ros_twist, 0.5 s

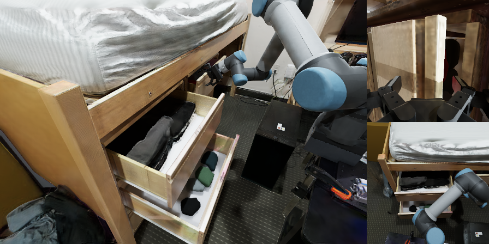R 728 -278 -488, 75 16 -64, 63 14 77, 85. Camera 135 693 0, 49 -63 -60, -78 -62 2

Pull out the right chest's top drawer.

twist: {linear: {x: -0.028, y: -0.005, z: -0.026}, angular: {x: -0.05, y: 0.25, z: 0.00}}
gripper: {position: 0.085}
